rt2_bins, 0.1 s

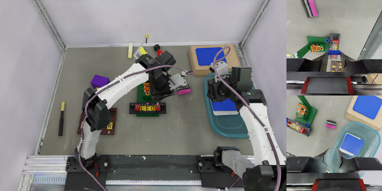R 272 -265 200, 64 31 -71, 43 -90 0, 30. L 280 -31 165, 2 -33 -94, -100 -8 1, 43. Camera -167 8 959, 49 4 -87, 1 -100 -4

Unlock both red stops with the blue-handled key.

0 128 128 128 128 128 128 170 128 128 127 129 129 128 164
